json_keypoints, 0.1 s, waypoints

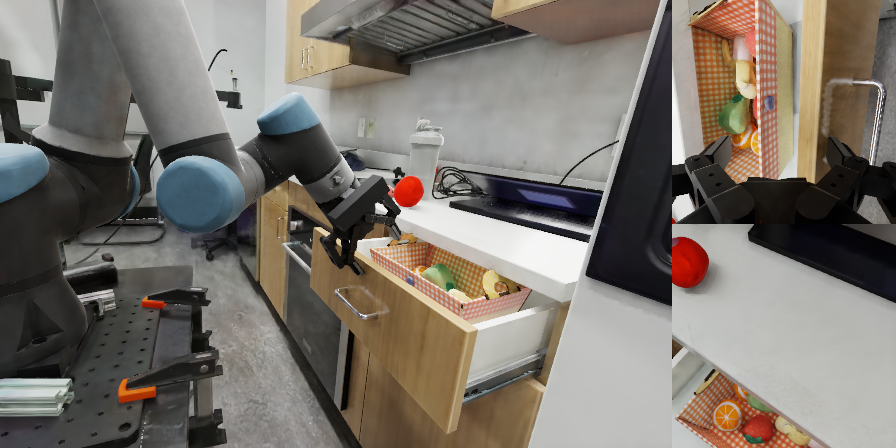R 511 16 -23, 64 6 -77, -77 -7 -64, 85. Camera 217 -464 175, 38 89 -26, 92 -38 7
{"arm": {"points": [434.9, 8.8, 69.1, 551.4, 19.2, 10.4, 471.2, 12.3, -56.6]}}

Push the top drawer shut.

{"arm": {"points": [463.3, 11.1, 66.4, 585.0, 22.2, 19.3, 511.5, 15.8, -55.3]}}
